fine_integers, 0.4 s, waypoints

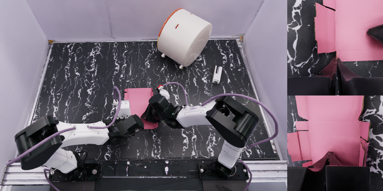R 255 21 19, 53 49 -69, 1 -82 -57, 0. L 194 99 26, 69 -5 -72, 2 -100 8, 3. Camera -183 21 946, 51 0 -86, -1 -100 0
25494,2129,1930,-24421,2124,-7077,0,19366,9923,2642,28474,738,11466,250

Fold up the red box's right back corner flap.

25293,1420,1239,-24882,2072,-7081,0,19597,9803,3756,28393,796,11564,2000
